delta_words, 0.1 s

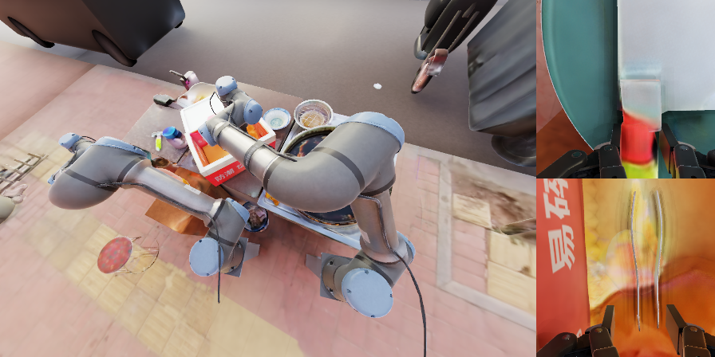R -177 645 515, 1 100 -1, -50 1 87, 46. L -945 775 434, 0 100 0, 4 0 100, 34. Camera 767, -8 91 40, 100 9 0

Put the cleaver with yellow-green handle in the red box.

R right 31 up 74 near 10 cw 3 close 1 L right 1 up 11 tipleft 1 close 34
